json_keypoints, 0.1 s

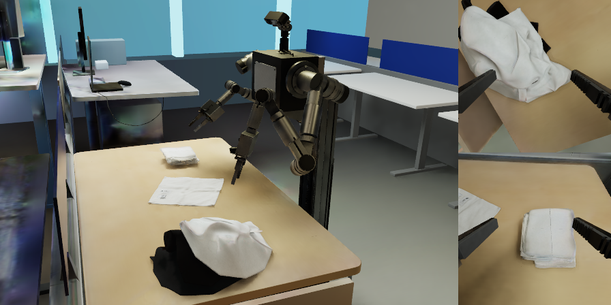R 393 -400 205, 79 -1 -62, 1 -100 3, 92. L 481 412 249, 32 1 -95, -53 -83 -19, 92. Base. Head 0 50. Camera 1025 1718 862, -35 -87 -34, -93 37 0
{"right": {"points": [299.0, -399.4, 279.3, 392.6, -344.2, 203.7, 394.3, -456.2, 207.0]}, "left": {"points": [443.1, 410.6, 362.5, 451.8, 365.3, 238.4, 511.1, 458.0, 259.3]}, "base": [0.0, 0.0, 0.000], "head": [0.000, 0.871]}

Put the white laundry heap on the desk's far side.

{"right": {"points": [299.0, -399.4, 279.4, 392.6, -344.3, 203.6, 394.2, -456.2, 207.0]}, "left": {"points": [444.9, 425.5, 350.0, 470.8, 374.4, 230.6, 503.8, 480.5, 244.9]}, "base": [-0.1, 0.1, 0.000], "head": [0.000, 0.870]}
